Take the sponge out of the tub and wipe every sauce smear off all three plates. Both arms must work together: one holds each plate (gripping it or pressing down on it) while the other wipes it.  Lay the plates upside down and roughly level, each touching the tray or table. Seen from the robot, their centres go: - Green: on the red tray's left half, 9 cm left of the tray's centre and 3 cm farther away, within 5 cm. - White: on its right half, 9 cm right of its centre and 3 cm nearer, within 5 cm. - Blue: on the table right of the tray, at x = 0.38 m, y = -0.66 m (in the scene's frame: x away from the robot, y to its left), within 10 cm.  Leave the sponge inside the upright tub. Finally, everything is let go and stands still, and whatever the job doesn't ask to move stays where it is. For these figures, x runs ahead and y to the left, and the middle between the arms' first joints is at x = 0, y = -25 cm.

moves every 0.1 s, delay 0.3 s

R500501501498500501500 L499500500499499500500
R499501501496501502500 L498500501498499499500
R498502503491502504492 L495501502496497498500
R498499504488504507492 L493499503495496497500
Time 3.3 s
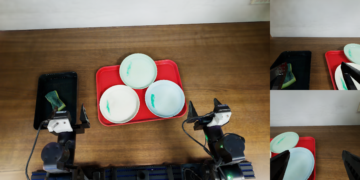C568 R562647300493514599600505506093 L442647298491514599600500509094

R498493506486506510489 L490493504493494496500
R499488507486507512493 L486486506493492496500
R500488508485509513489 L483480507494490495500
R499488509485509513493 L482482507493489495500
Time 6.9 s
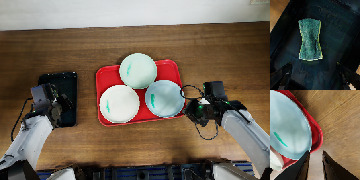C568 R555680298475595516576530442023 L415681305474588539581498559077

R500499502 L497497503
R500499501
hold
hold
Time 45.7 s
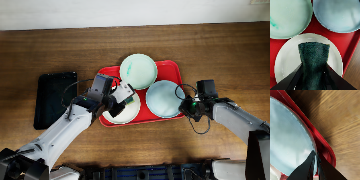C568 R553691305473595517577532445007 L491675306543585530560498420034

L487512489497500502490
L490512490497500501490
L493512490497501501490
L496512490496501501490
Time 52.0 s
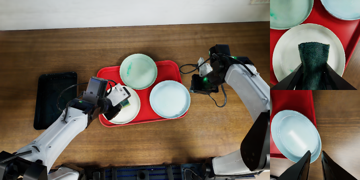C568 R560670320482598506598518501020 L487678304542586528561496421034

R495511499497493508505
R495509499497493507505
R496508499497495506500
R497508497496496504500
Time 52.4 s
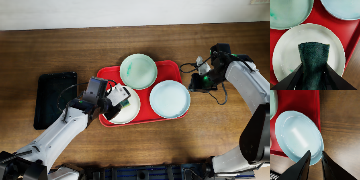C568 R559671322475597505597525508023 L487678304542586528561496421034

R498508496496497503500
R499508496496498503500
R499509496496498503500
R499507496497499502500
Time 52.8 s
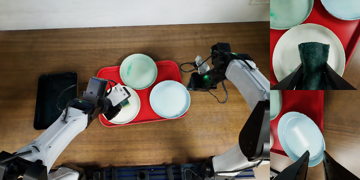C568 R558671323472596505596527511025 L487678304542586528561496421034

R500504498
R500501498
R500502498
R500502498
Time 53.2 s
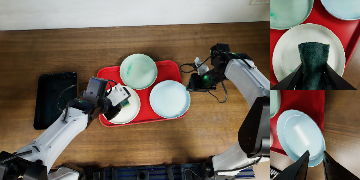C568 R558673323470596502595529512025 L487678304542586528561496421034

R500502499
R500502498
R500501499
R500501499
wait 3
R503503497499500499500
R506505494498500498500
R512510489496500495500
R518516484495500492500
R514522485495500492505
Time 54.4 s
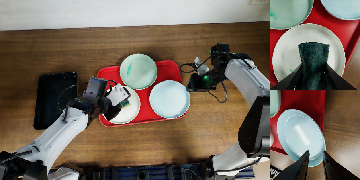C568 R558673322470595502595530511025 L487678304542586528561496421034

R509523488496499493505
R505517493498499495500
R501515495499499496500
R498513497
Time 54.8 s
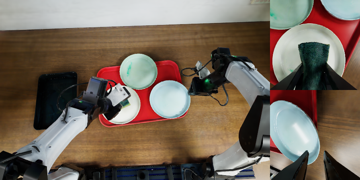C568 R562678318475597497596526509029 L487678304542586528561496421034

R498513497
R497512496499500498493
R496511496499500498493
R495511496
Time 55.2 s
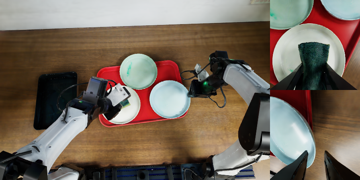C568 R562682318476597497597524509029 L487678304542586528561496421034

R495510496
R495509496
R496509497
R496507497499499498494
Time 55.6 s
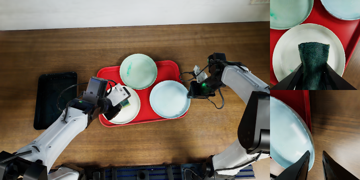C568 R561684318476597497597524509023 L487678304542586528561496421034

R497505497499499498494
R498504497
R498504497
R498504497
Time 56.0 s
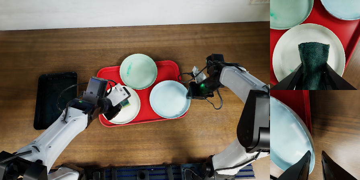C568 R561686318476597497597524509017 L487678304542586528561496421034

R498504497
R499503498
hold
hold
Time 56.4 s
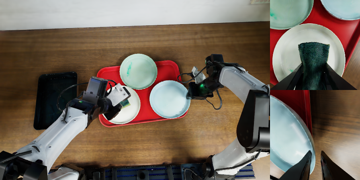C568 R560686317477597497597524510017 L487678304542586528561496421034

hold
hold
R499500500500500500492
R499500500500500500492
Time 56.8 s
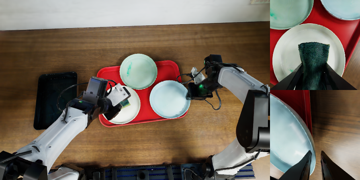C568 R561686317478597496597522510017 L487678304542586528561496421034

R500500500500500500489
R500500500500500500491
R502500500500500499495
R502500500500500499495
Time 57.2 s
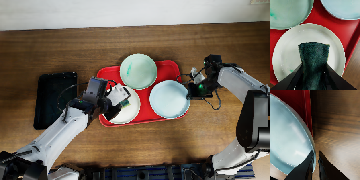C568 R560686317477597496597524510005 L487678304542586528561496421034

R502500500500500499495
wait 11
R501498501
R501495501
R501489503
R501483506
R501482507
R499483509503500501496
R497485510504500502496
